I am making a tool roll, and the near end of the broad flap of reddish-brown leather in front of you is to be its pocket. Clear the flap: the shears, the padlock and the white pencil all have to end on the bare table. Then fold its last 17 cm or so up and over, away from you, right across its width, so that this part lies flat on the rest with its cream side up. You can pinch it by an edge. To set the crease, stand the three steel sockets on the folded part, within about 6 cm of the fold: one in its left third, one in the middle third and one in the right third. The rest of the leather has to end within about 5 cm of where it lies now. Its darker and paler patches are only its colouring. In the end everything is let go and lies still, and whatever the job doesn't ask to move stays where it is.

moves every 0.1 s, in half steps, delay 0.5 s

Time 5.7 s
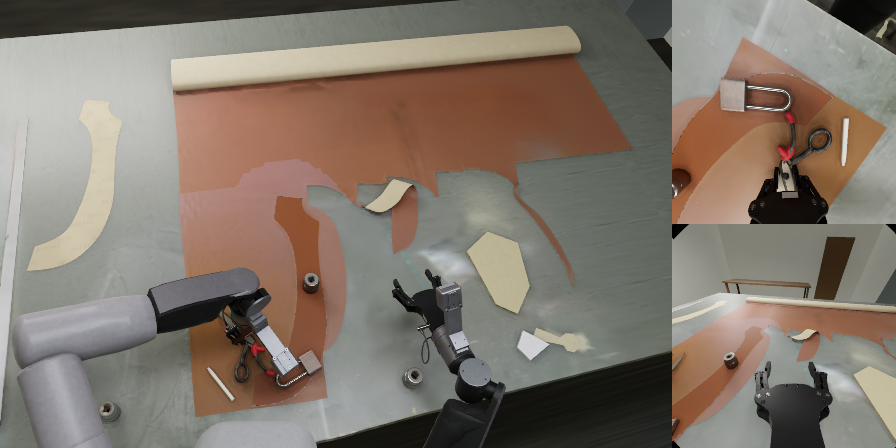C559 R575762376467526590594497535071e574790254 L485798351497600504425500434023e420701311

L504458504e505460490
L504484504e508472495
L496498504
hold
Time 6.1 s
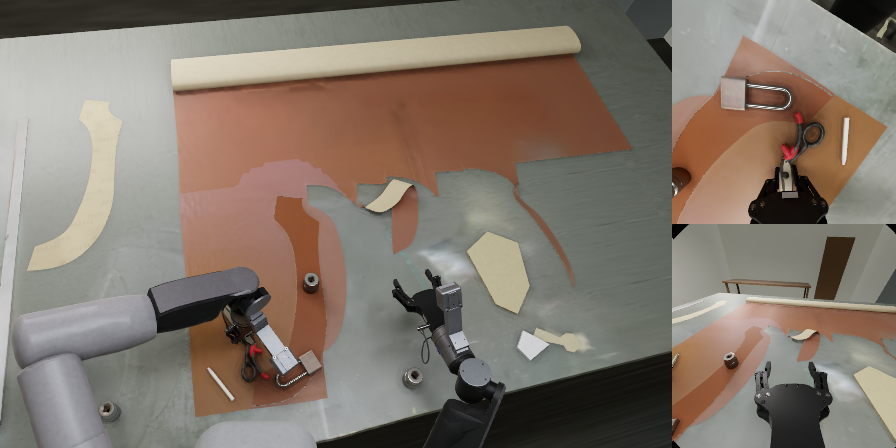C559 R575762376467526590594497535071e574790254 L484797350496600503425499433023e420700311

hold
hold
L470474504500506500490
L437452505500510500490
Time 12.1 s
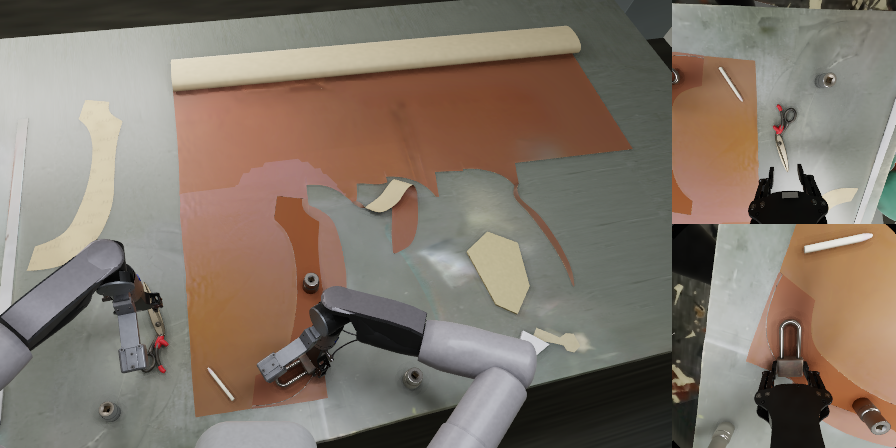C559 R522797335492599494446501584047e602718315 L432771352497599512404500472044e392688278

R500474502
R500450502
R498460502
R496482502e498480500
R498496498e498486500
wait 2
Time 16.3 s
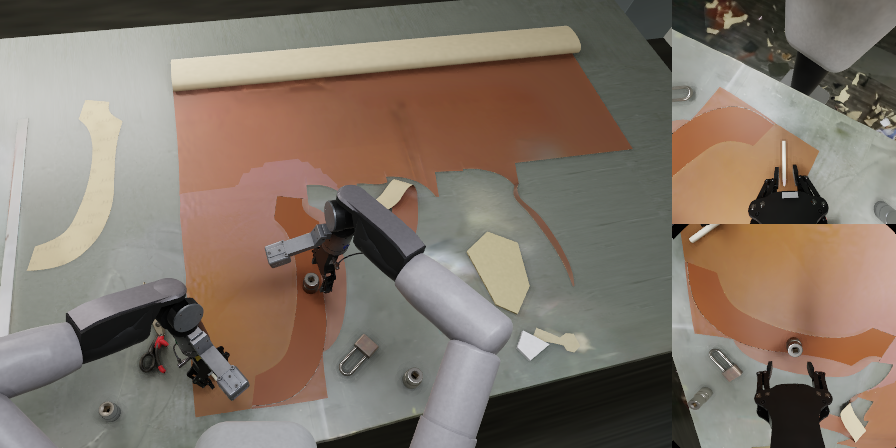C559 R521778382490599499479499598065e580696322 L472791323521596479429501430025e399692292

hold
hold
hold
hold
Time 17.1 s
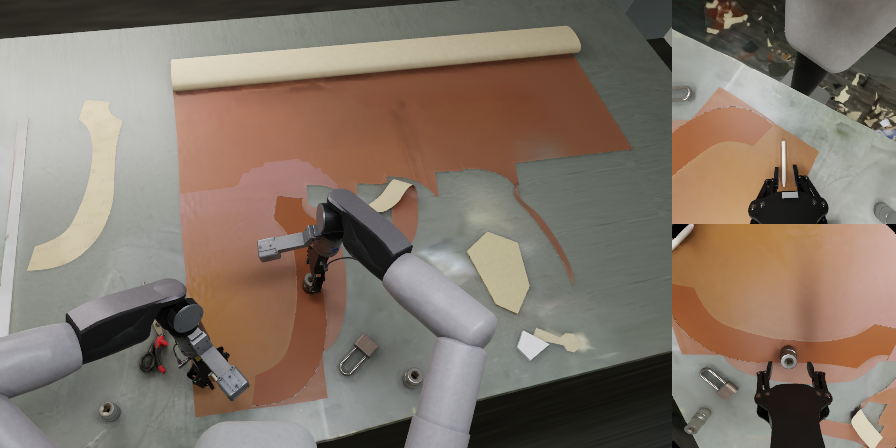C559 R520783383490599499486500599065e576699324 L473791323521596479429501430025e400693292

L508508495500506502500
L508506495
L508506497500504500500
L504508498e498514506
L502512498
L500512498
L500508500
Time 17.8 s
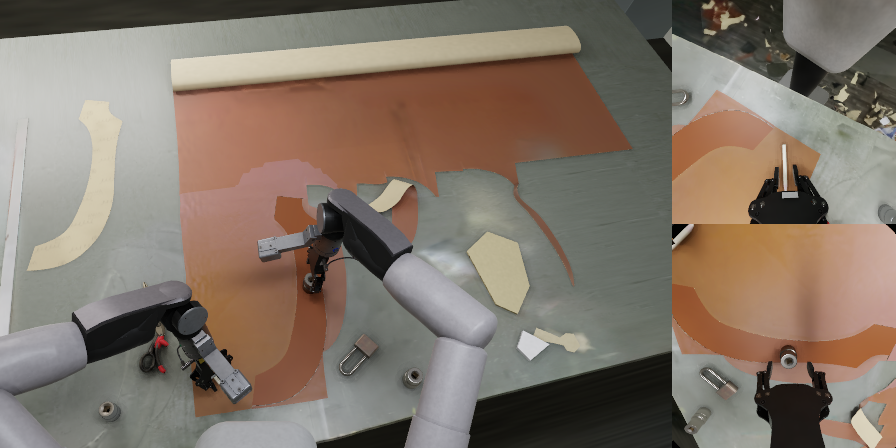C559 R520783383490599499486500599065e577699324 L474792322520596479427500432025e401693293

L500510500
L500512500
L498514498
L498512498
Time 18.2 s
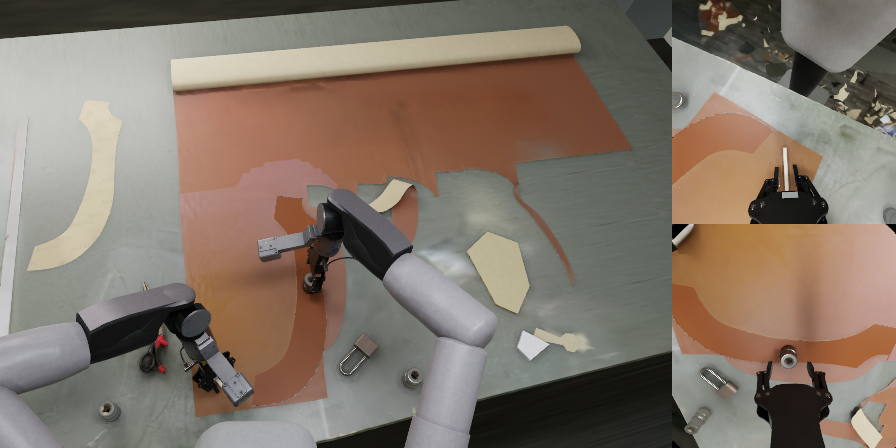C559 R520783383490599499486500599065e577699324 L475794321520596478426500433025e401695294

L498510498
L500510500
L498510500
L498512500e496516502
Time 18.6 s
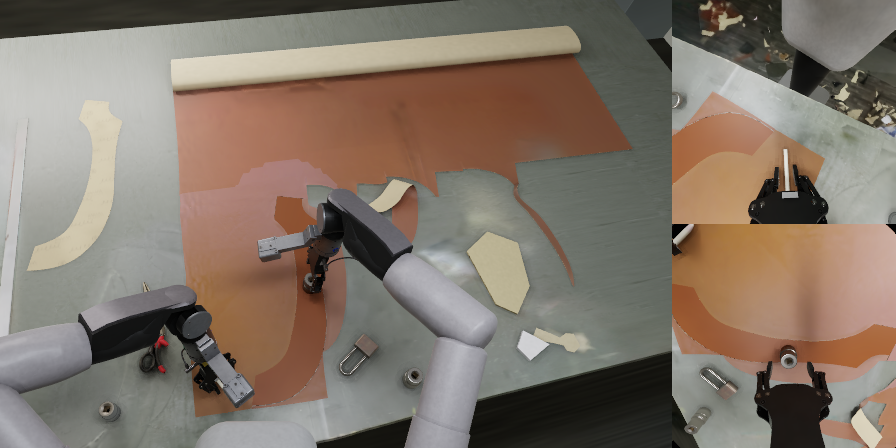C559 R520783383490599499486500599065e577699324 L475796321520596479426501433025e401696295

L498512500e496516502
L500500500
hold
L500500500
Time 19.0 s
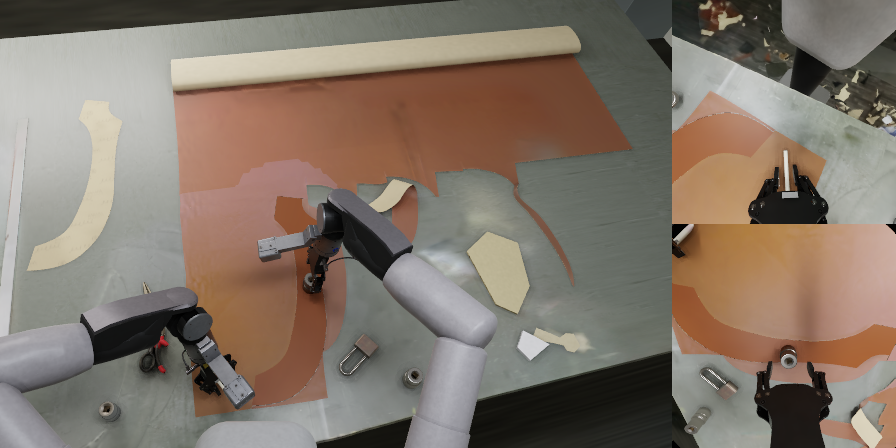C559 R520783383490599499486500599065e577699324 L475798321520596479426501433025e401697296

hold
L498502500500500500476
L498504500500500500476
L498502500500500500487
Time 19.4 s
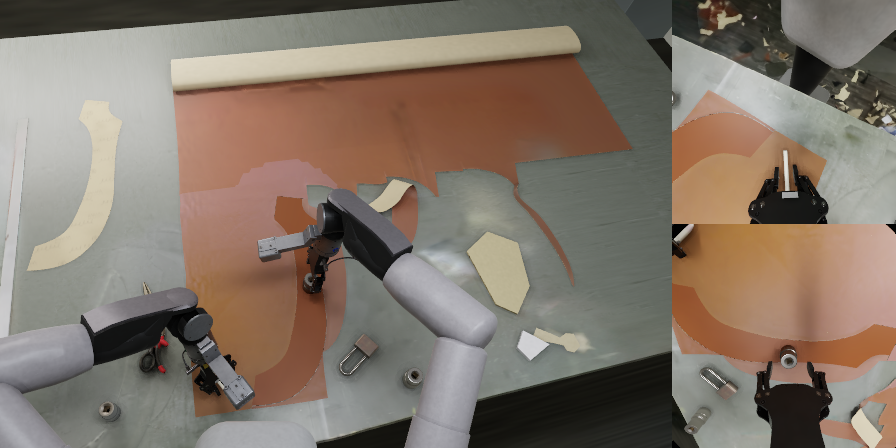C559 R520783383490599499486500599065e577699324 L475798321520596478426500433025e401698296

L500502498500500500494
L500502498500500500494
L498502498500502500494
hold
hold
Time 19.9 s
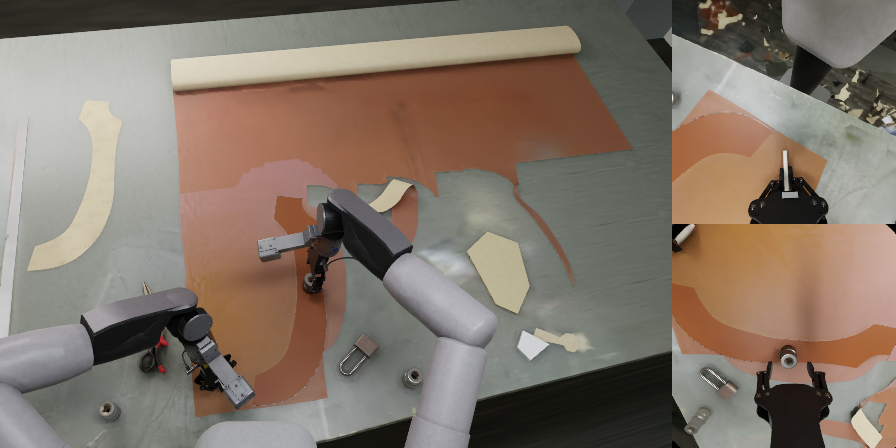C559 R520783383490599499486500599065e577699324 L475798321520596479426501432007e401698296

hold
hold
L500476500498498502494
L500452500
L502462506
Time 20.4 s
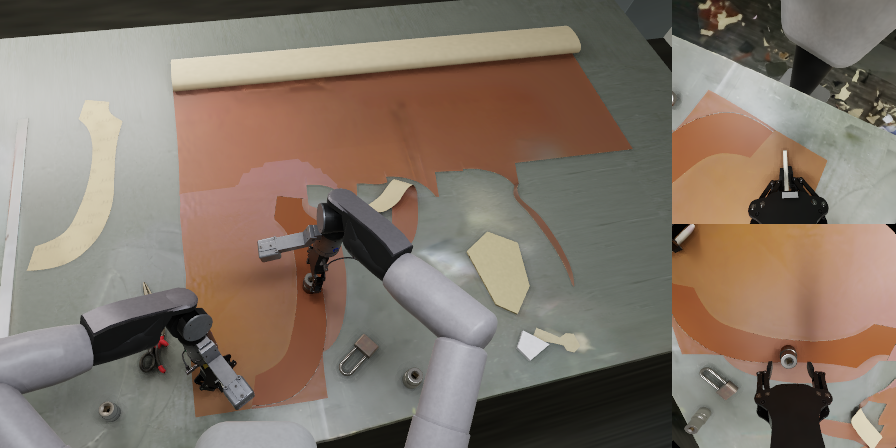C559 R520783383490599499486500599065e577699324 L475798321520596479426501433007e400697295

L502484506
L500496502
hold
hold
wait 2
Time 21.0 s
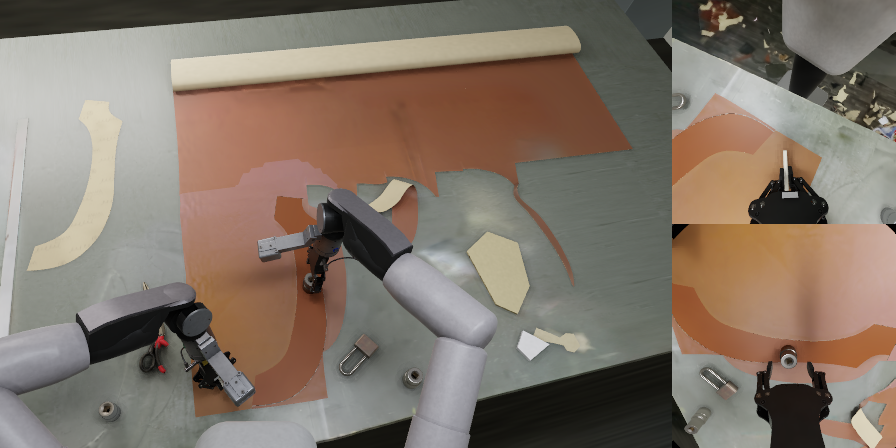C559 R520783383490599499486500599065e577699324 L475793321520595478427499432006e399696293

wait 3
L473484490500494500495
L443468479500488500495
L414478469500482500495
L401492464502480500495
L409504462500480498495
L422510468500482498495e450562400
L448530478500488498495e469556437
L475544486498492498495
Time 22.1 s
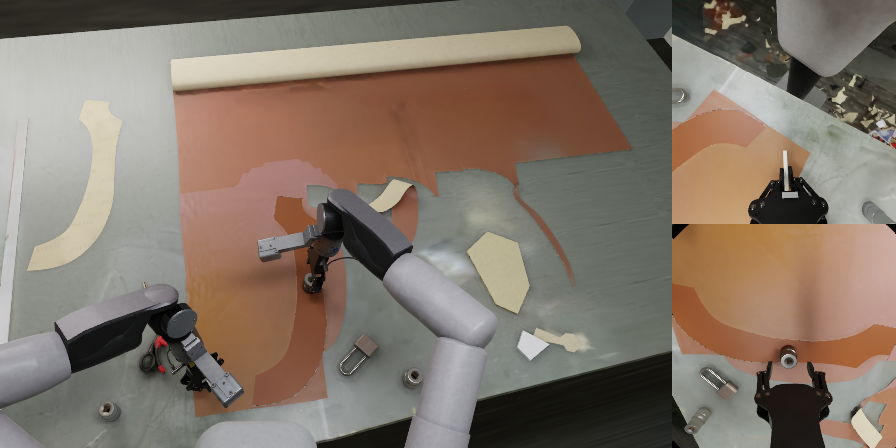C559 R520783383490599499486500599065e577699324 L465788318521596480431499427006e392697283

L489544489
L495538494
L498522496e498518500
L498508496e496516496
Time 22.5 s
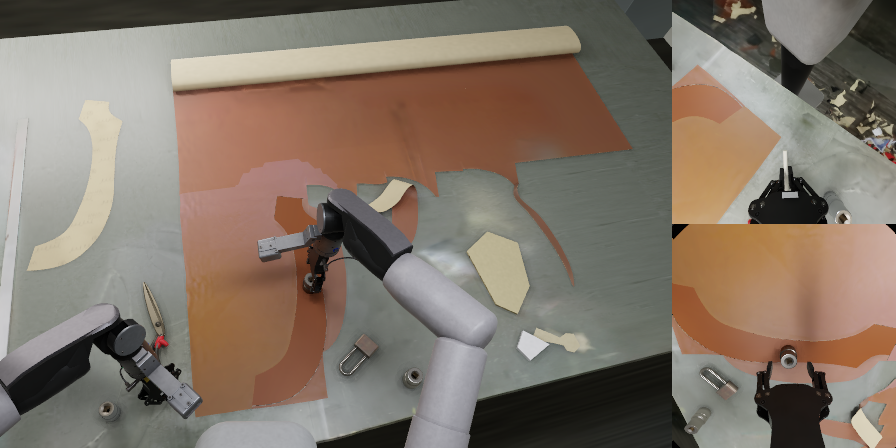C559 R520783383490599499486500599065e577699324 L448792312523596483441500419006e382705265

hold
hold
hold
hold
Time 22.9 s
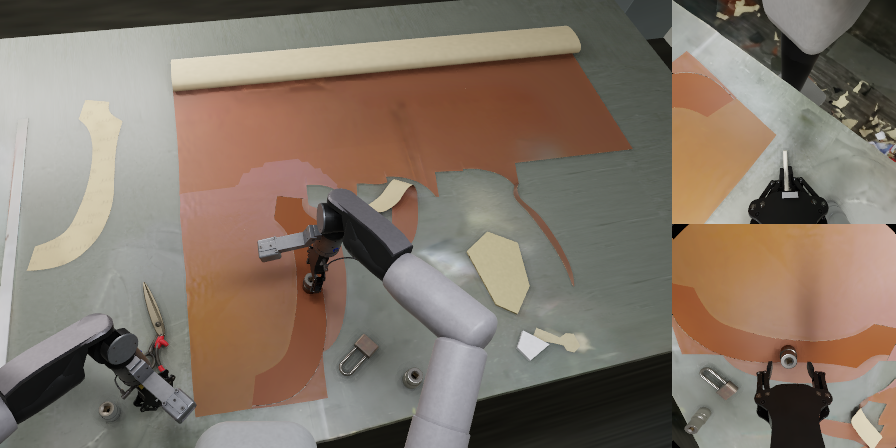C559 R520783383490599499486500599065e577699324 L447798311523596482441499419006e381708264

R502530502 L500502500500500500515
R504562502 L500500500500500500515
R504562498498500500489 L508456503500496500526
R502544496498500500489 L514414505502492500516
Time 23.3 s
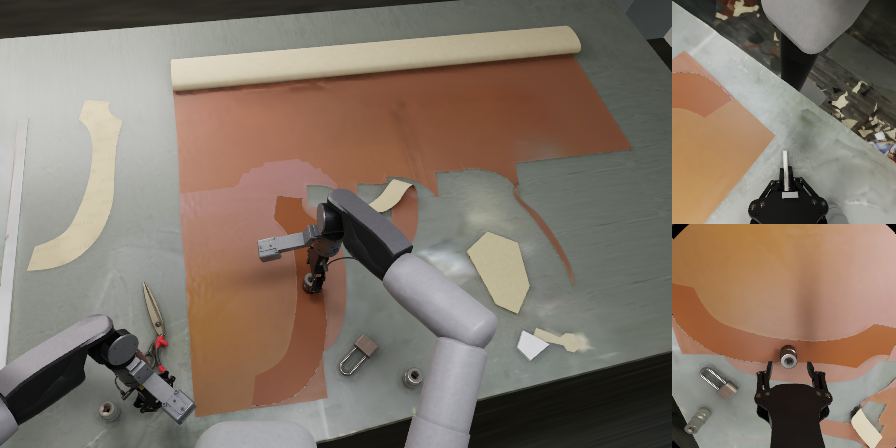C559 R520783383490599499486500599065e577700324 L447798311523596482441499419006e381709263

R500520500500500500460 L549414512506478504509
R498510498500500500466 L579434511505464506500
R498504500500500500478 L600466502505462508500
R498504500500500500482e490488499 L604490501503462510500
R498478500500500500482e490476495 L611500493501466510500
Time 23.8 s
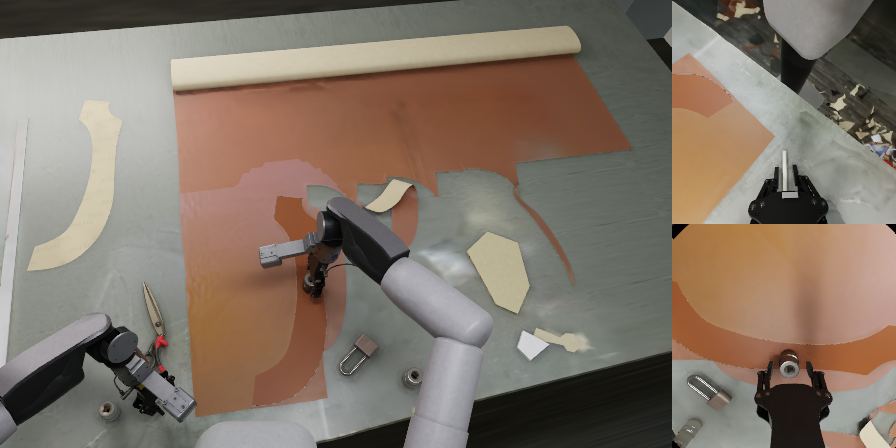C559 R521793384490599499486500599056e576703325 L448790310524595482444498417032e381707264

R500454500500498498482 L615500493501468510500
R496460504 L601506492501476508500
R496482506 L589510493502480504500e564534596
R496496502 L567518495500482502500
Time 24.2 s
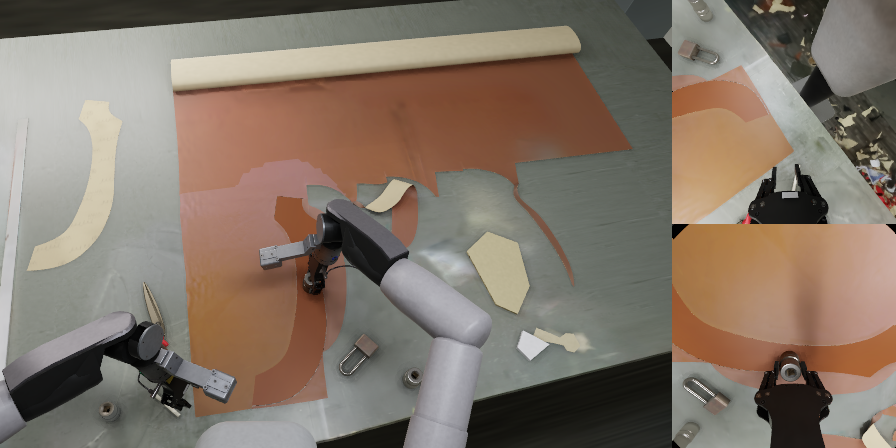C559 R521794383489599499487500599040e576703325 L467781312523597492473498404033e386702273

R496496502 L546524496500486504500
R496496502 L530534498502484506500e545490538
L520540500502482506500
Re494488498 L512544499502484504500
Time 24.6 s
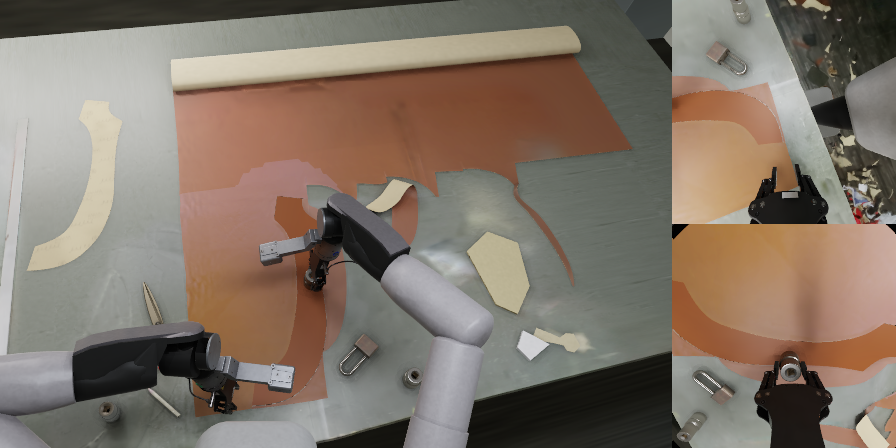C559 R521788383490600498486500599040e575699324 L487782312519598498496499400033e398700293

Re494488498 L506548498500484504500
R504500502 L500530494498492504500e523476510
L498510496e514474501
L498500504
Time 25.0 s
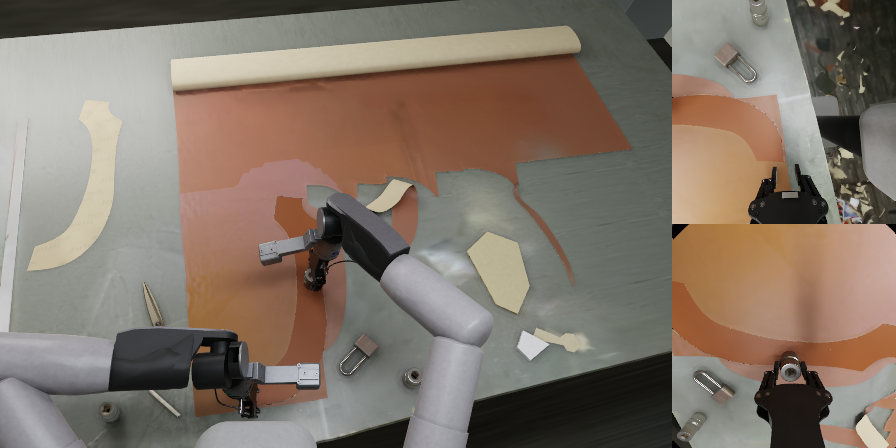C559 R521788383490600498486500599040e575699324 L495788312516599501509499400033e407702303

hold
hold
hold
hold
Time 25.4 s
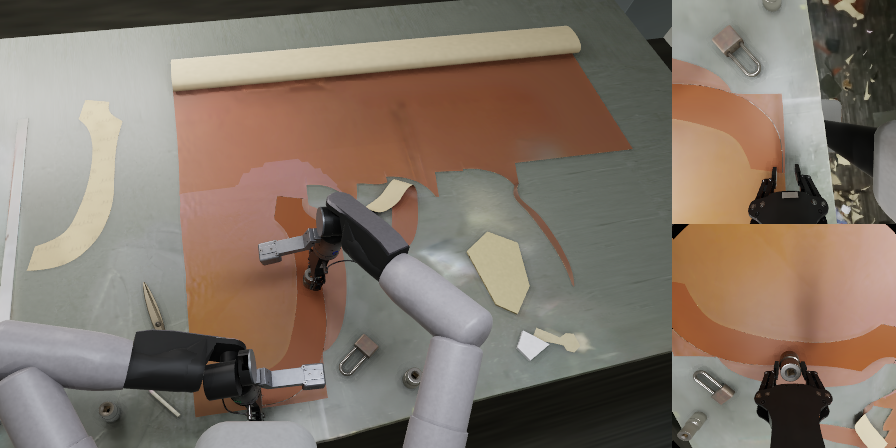C559 R521788383490600499486500599040e574698324 L496793311515599502516499401033e411701305

hold
R541486493500494500490 L500514502
R581472489500490500490 L500528502
R619470488500490500490 L498528498500498500491e514484503
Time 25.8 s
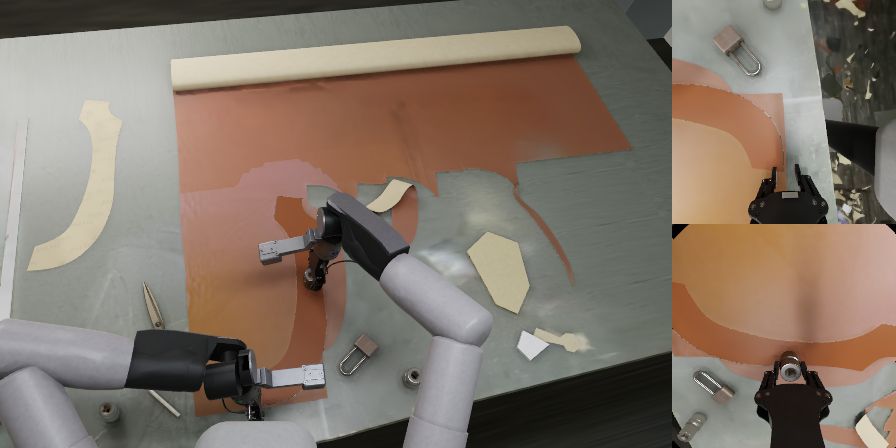C559 R521788383490599499486500599040e576697323 L496794312515599502516499401033e412700306

R628478484500488500490 L498520496500500500491e518470501
R610488485500490500490 L494508500500502502470
R585494487500492500490e563510469 L496502500500500500474
R543498491e538512483 L500500500500500500487e508482499
R510500497 L500502496498500500491e510482499
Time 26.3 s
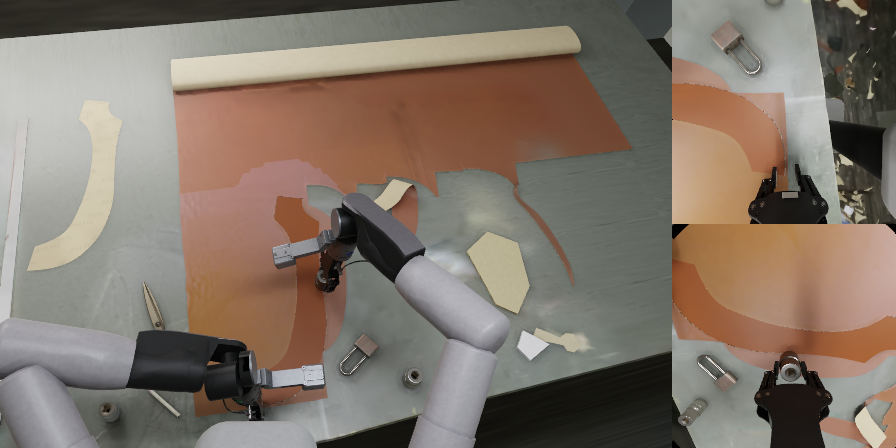C559 R534784381490599498478500598040e584695320 L496798312515599502517500401031e412700306

L498500496500500502491
L498500496500500500491
L500500496
L500502496
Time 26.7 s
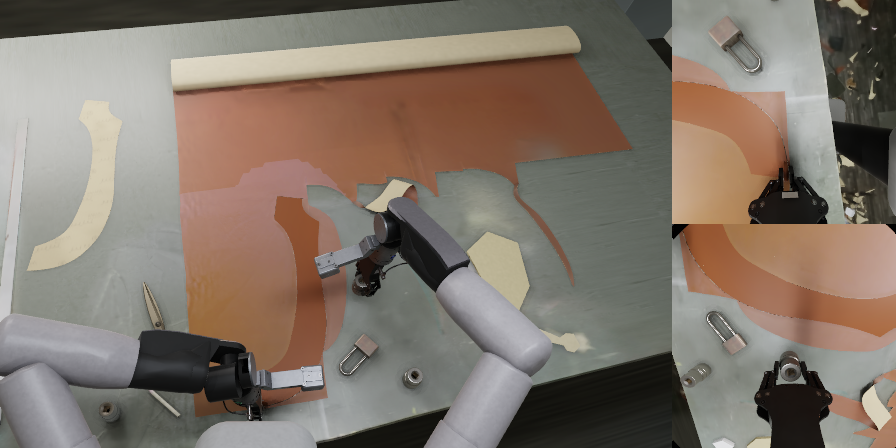C559 R551782379491600497473500596040e595694314 L496798312515599503516500401010e414697306

L500502496
L500500496
L500500496
L500502496
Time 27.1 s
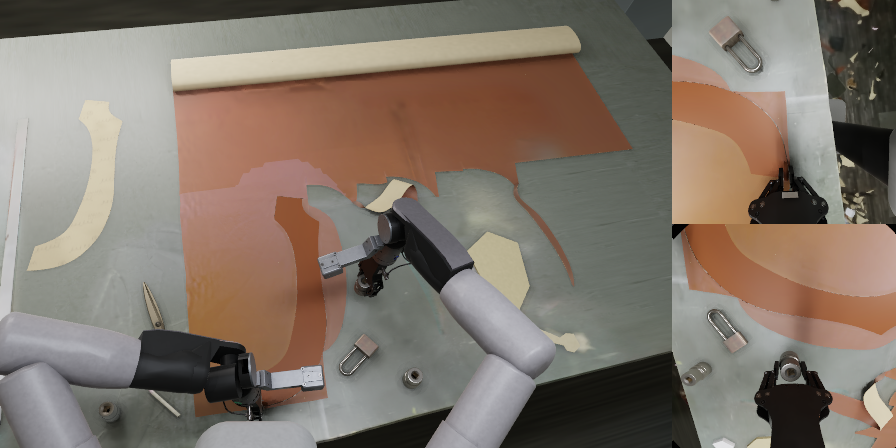C559 R551782379490600497472500596040e596695314 L496798312515599503516501401010e415695306

L500502496
L498462502
L497424508
L494400524
L491394537502498500491e488434455
L487396555e491442457
L484400569504496500491
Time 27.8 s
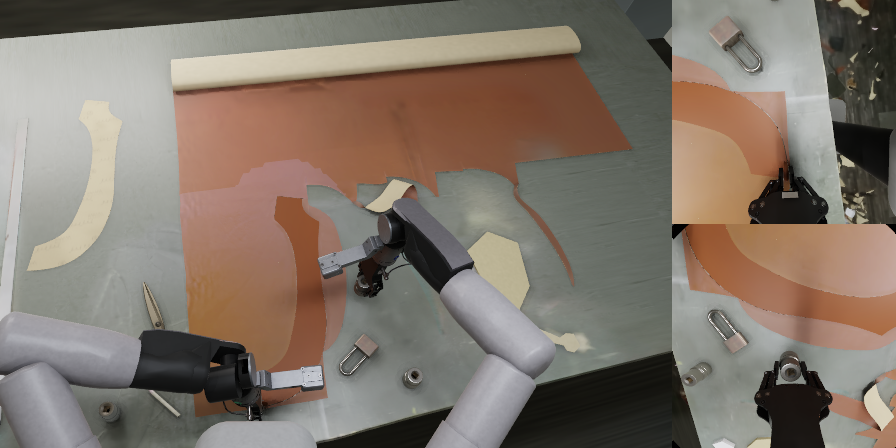C559 R551783379490599497472500596040e596695314 L496796312515599502516500401010e414693304

L483412585504494500491
L480420595504492500491
L479434607506492500491e521460486
L477444612506492498491e535454487
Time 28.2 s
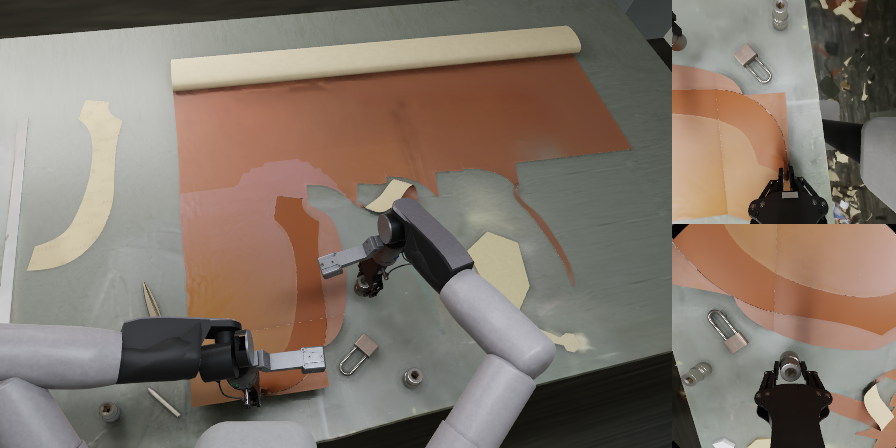C559 R551783379490599497472500596040e596695314 L494776318515599501516498401010e412684298

L474460618506494500491
L474472622506494500491
L476492622504494500491
L476510616502494498491
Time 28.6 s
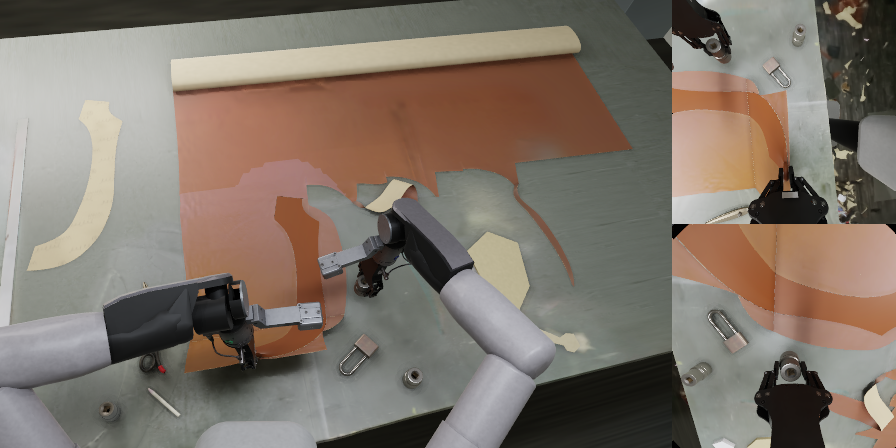C559 R551783379490599497472500596040e596695314 L491761333514599500519497402010e413679295

L479530609502494498491
L482542603
L482558593500496500491
L485568589
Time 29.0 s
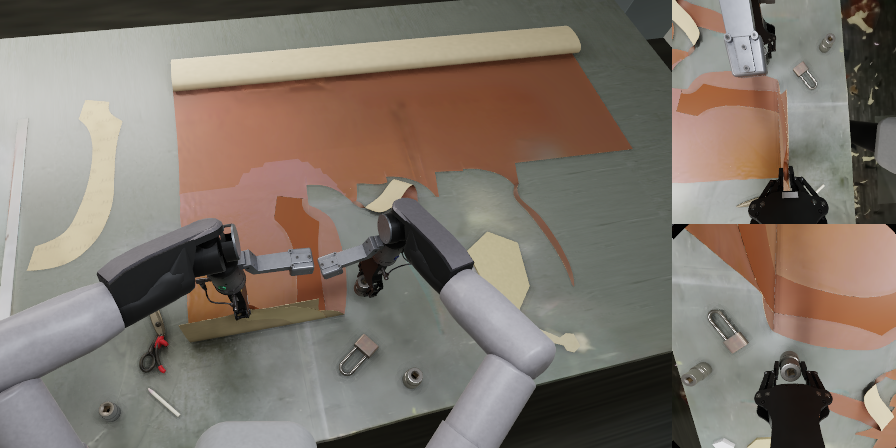C559 R551783379490599497472500596040e596695314 L485755356514599503523500403010e421675297

L488580577500496500491
L488590567e526586544
L492596552e519588538
L497600540500498496491
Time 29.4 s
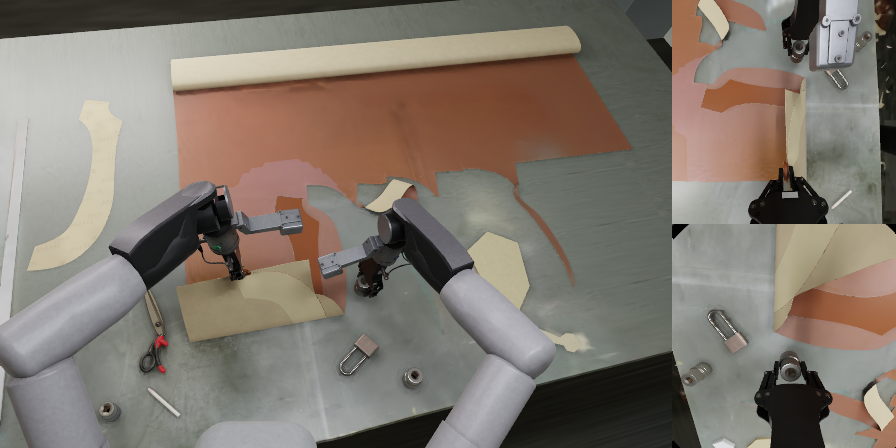C559 R551783379490599497472500596040e596695314 L480763377514599504527500404010e429682306

L500586524
L501570512
L504538504
L504512502
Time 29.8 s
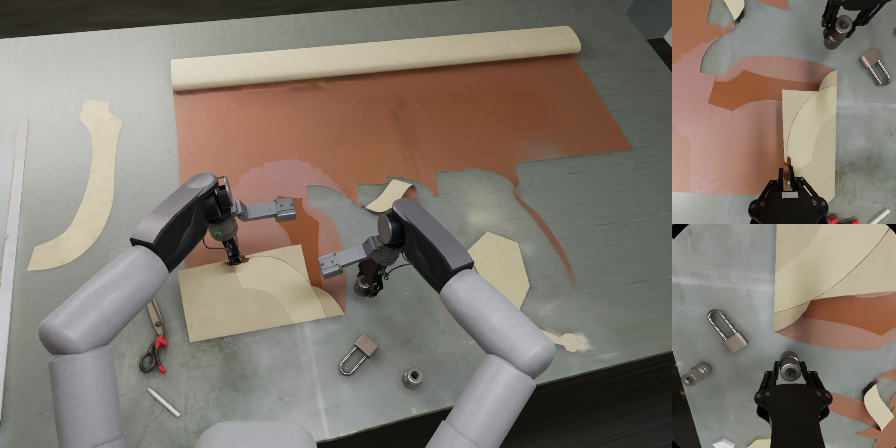C559 R551783379490599497472500596040e596695314 L476781391513599505528501404010e435696314

L504500500
L504498500
L504498500
L504498500
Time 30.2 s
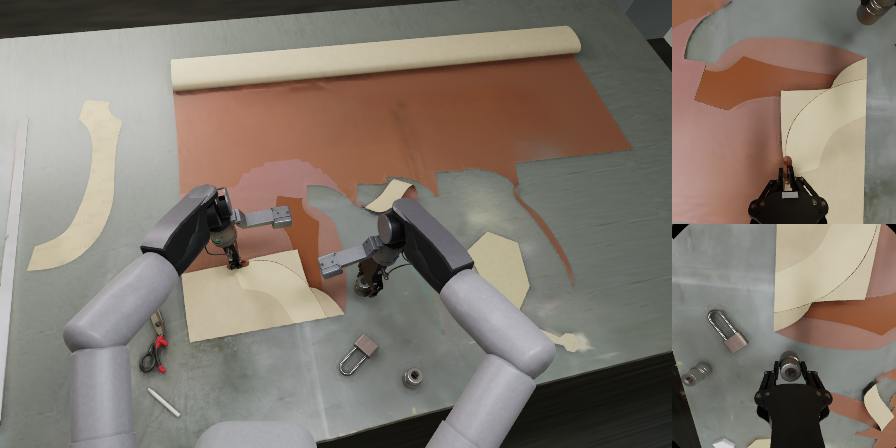C559 R551783379490599497472500596040e596695314 L476795395514599505529501404010e438706318

L504498500
L504498500
L504498500500500500517
L504498500500500500517
L493462489502500498540
L478428480504498496540
L459420461507496491532
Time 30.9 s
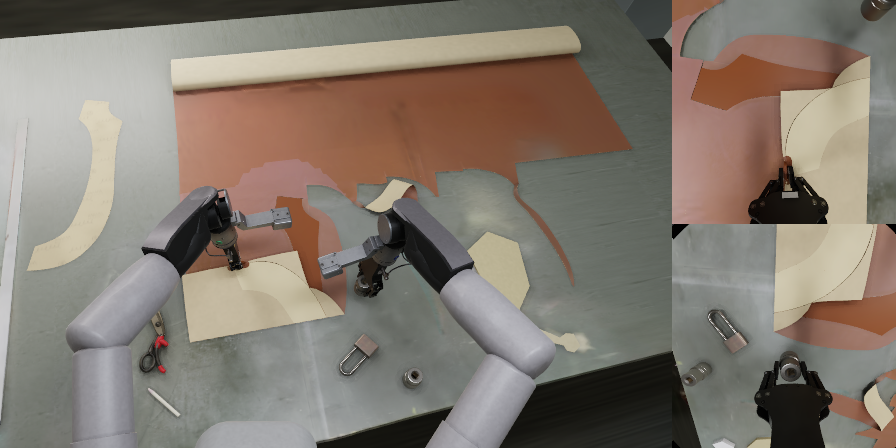C559 R551783379490599497472500596040e596695314 L476795395514599505529501404010e438707318

L449434438509496487514
R463500491500502500490 L437456415509496483500e351480414
R423502482500504500490 L436468404512496481500e348506397
R386502471500502502490 L432480394510494481500
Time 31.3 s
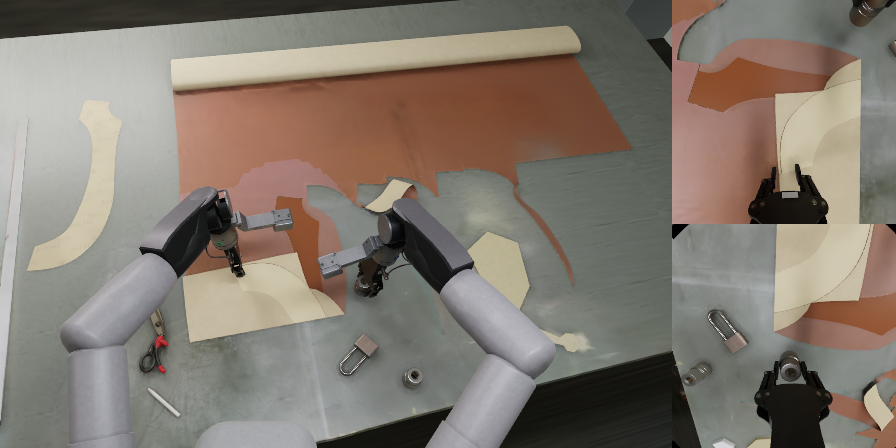C559 R551783379490599497472500596040e596695314 L475789392516599505529500404053e431703314

R376502466500504500490 L429486392510494481500
R373502463 L427490392509494483500
R370504465500502500490 L427494390507494487500
R374506466 L427492392505494490500e436568350
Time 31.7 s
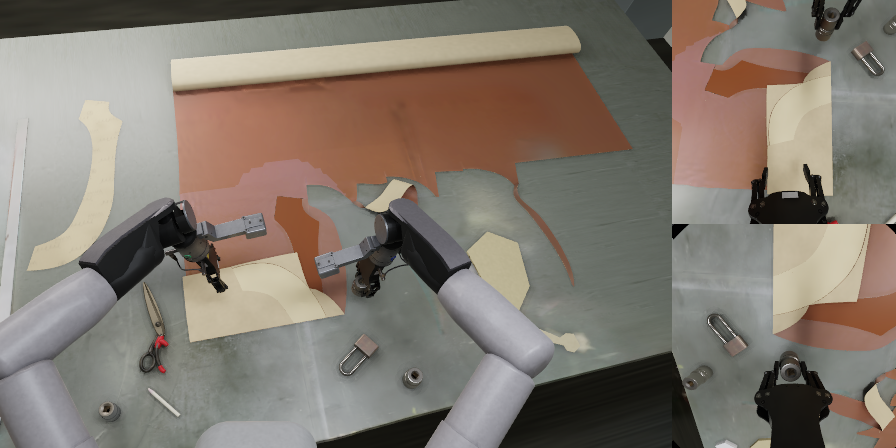C559 R544783377490599497475500597040e593694315 L464779376527596512532503405066e407697299

R378506466500502500490 L427492392503494492500e454580348
R394512471500504500490 L428490394500492494500
R408520474 L428492396498492498500
R433534481498502500490 L439492415498492500500
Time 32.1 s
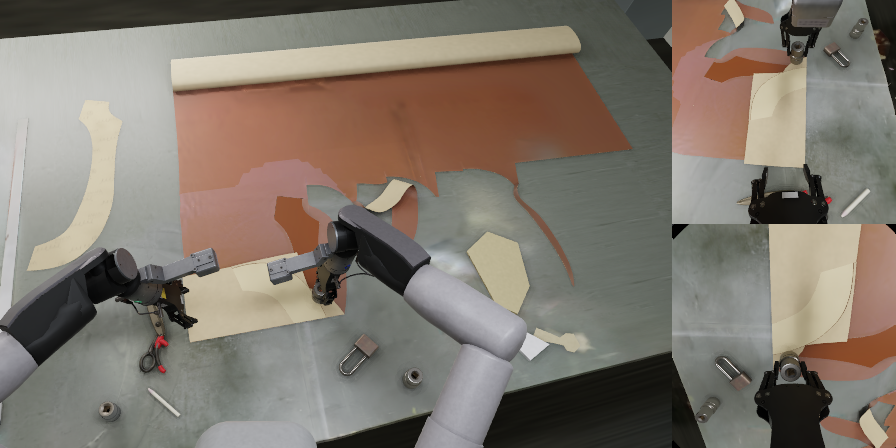C559 R520783371490599498479500598040e582694320 L450777353537591519535505406066e386704272

R453542486 L451492432498492500500
R476542494e485538513 L459496442
R486536495e495534510 L460500447498496500500e518504429
R494522496 L451514432496492500500e527476410
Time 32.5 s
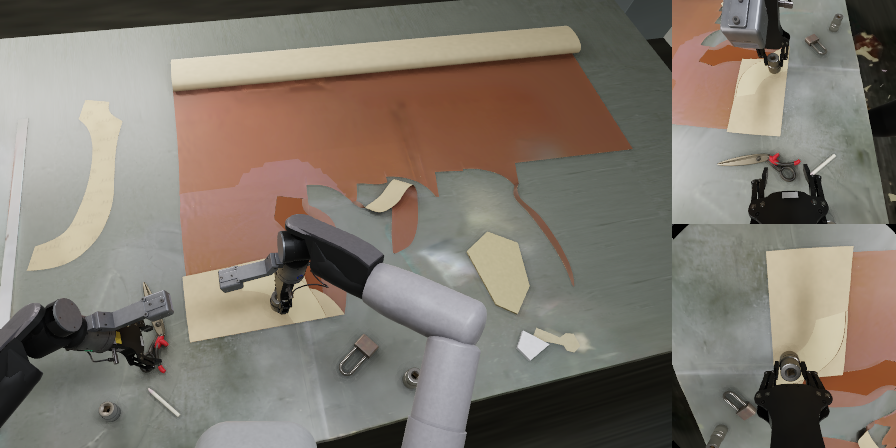C559 R498785365490599499481500598040e570696324 L435776330538590519537504407066e379718245

R498508498 L439530411494490502500
L454548428494490498500
L473556458498490494500
L490538481498494496500e514472475
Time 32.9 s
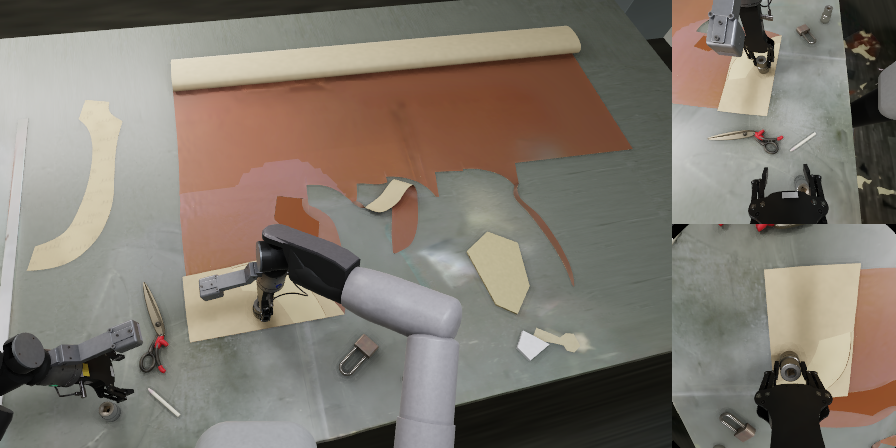C559 R492793364490599498482500598040e564701326 L427774318538590519539503408066e383726225

L495514492e503470492
L494504496
L496504500
L496502502
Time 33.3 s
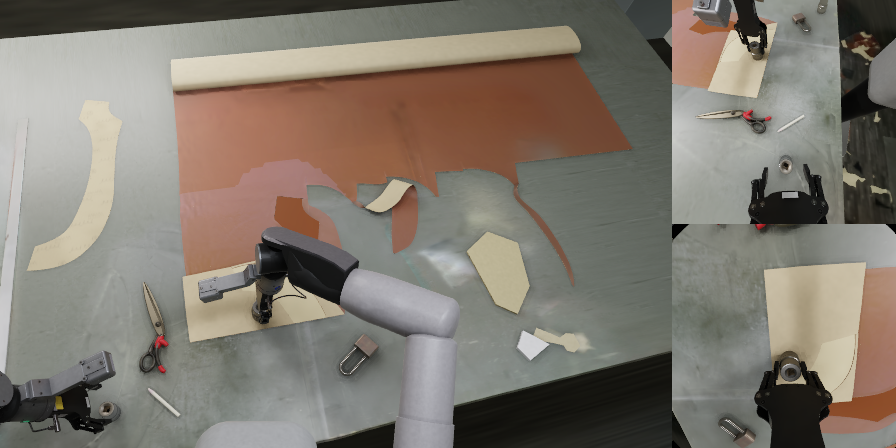C559 R492793364490599498482501598040e564703327 L419782305539590520544501410066e388723211

L496502500
hold
hold
hold
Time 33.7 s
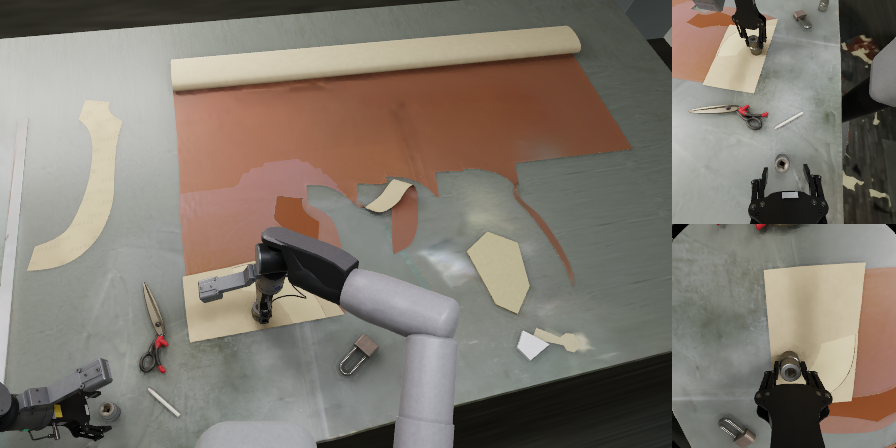C559 R492793364490599498482500598040e564703327 L419784304539590519545500411066e389720209

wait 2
R500502500500500500522 L505530508
R500500500500500500522 L512560519
R510458495500502502522 L517556509498500498488
R521414494502504502508 L512538501498502498488e491476517
R553394486503512508500 L504518498498500500460e495474512
R583400473505518514500 L500508496498500500466
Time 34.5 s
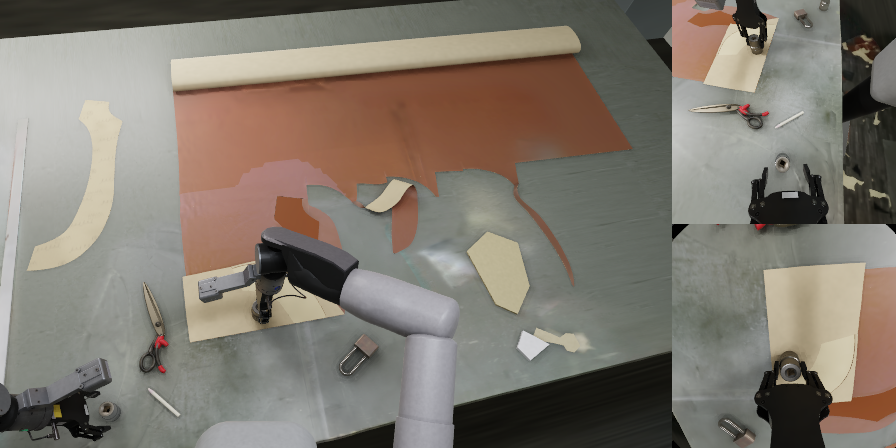C559 R491793364490599498482500598044e565702326 L418786305538590521546501411066e389720210

R611436463505524516500 L502500498500500500479
R622464456505524518500 L502500500500500500488
R629486448503524518500 L502474500500500500488
R629492448502526520500 L502450500500500500488
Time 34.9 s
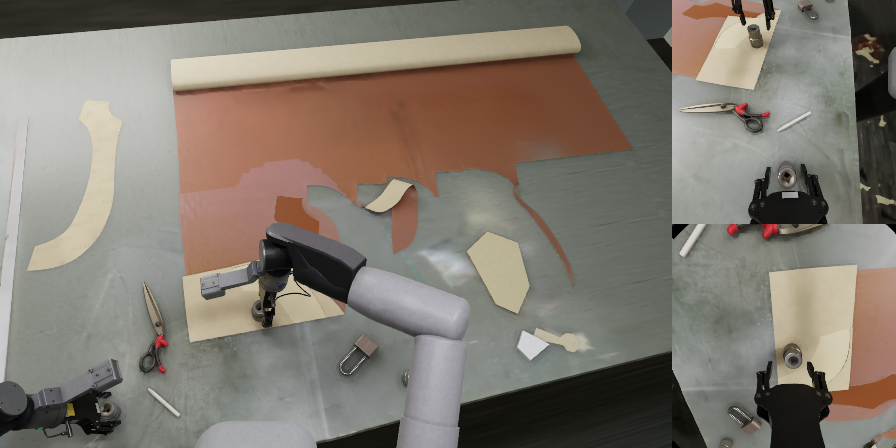C559 R496782361488599498485500599065e574698323 L420794306539590520546500411044e387718213

R629498446501526518500e633560368 L500460506e502482496
R629500446503524516500 L500484506e500478502
R627498446501522514500
R627498448501522512500
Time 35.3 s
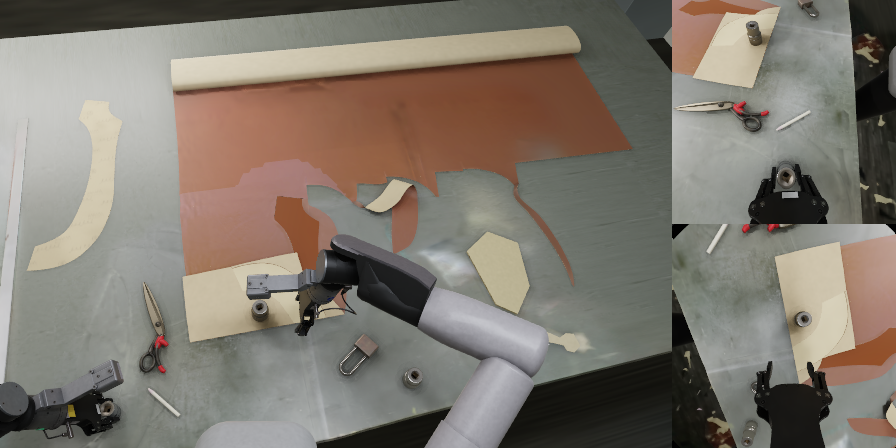C559 R523773351475597505504496600065e606699305 L421792306539590519546499411035e387716213

R622500452503520512500
R616500451503520514500
R610514455501524516500
R606524458503528518500e480544358 Le500486504
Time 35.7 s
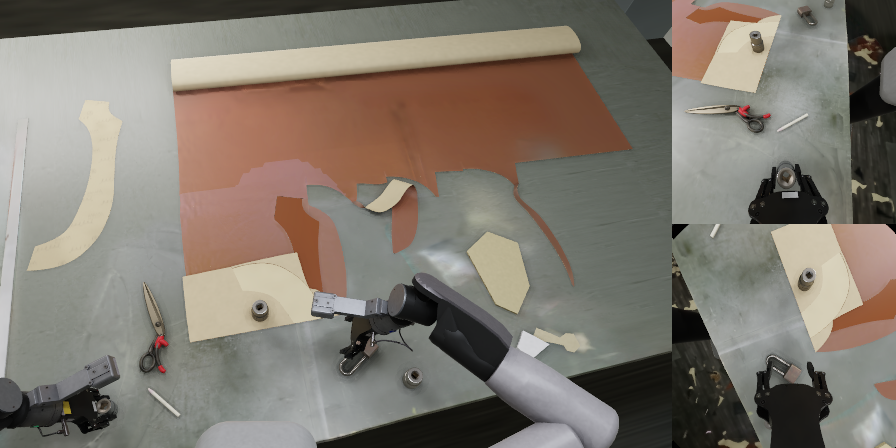C559 R546774341468594509518496598065e625711281 L420788306539590520546500411035e387714213

R573544472501530518500e477510384 Le500482504
R548564480499532516500
R519542486497518510500
R507516491498506504500e495496486
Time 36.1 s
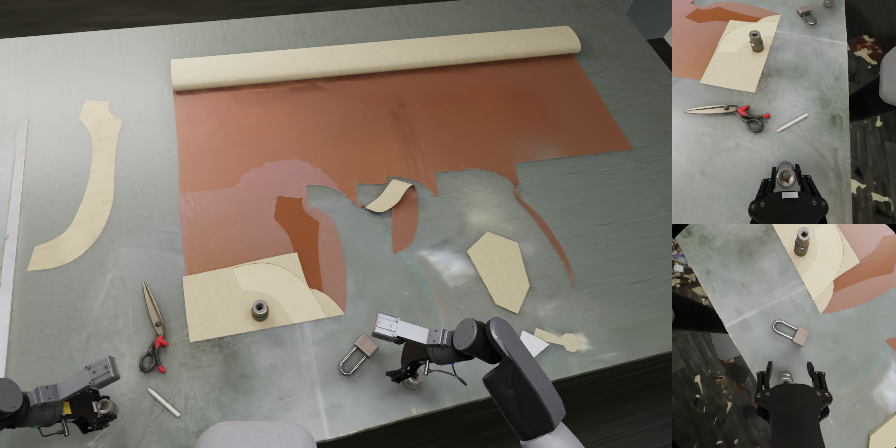C559 R570775332462591516531497595065e631726252 L421788306539590520546500411035e387713213

hold
hold
hold
hold
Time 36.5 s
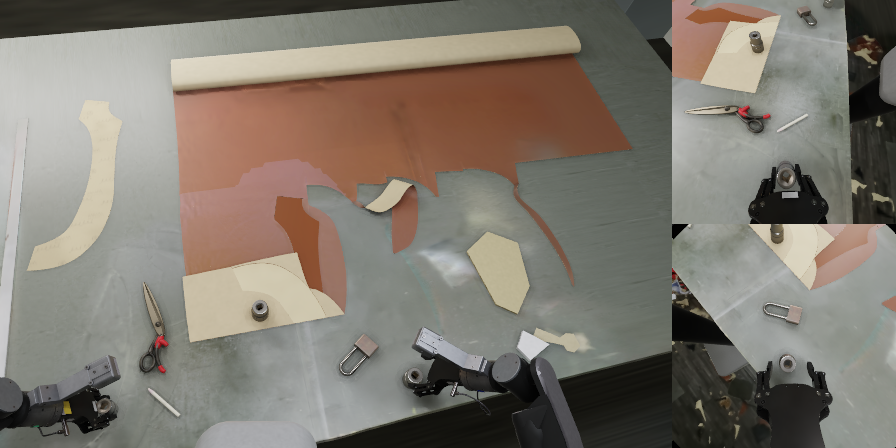C559 R581783328456587524548499588065e628731235 L421788306539590520546500411035e387712213

hold
L524486528500506500490
L549472558500512500490
L575476586502518500490
